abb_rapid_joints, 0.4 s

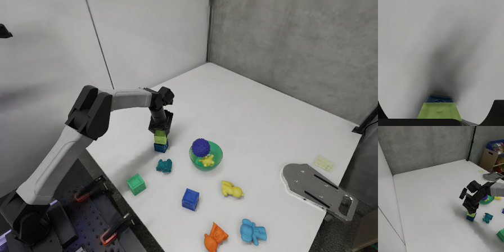R joints 11 153 126 -45 -8 -24, 527 114 84, 27 20 -94, 59 -81 0, 47. Camera 168 -418 741, 52 50 -69, 70 -71 1
MoveAbsJ [11.5,152.8,125.9,-44.8,-8.4,-23.5], vmax, fine, tool0;
g_MoveTo 47.2;

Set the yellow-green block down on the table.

MoveAbsJ [12.2,147.1,128.2,-50.6,-7.7,-22.4], vmax, fine, tool0;
g_MoveTo 41.4;
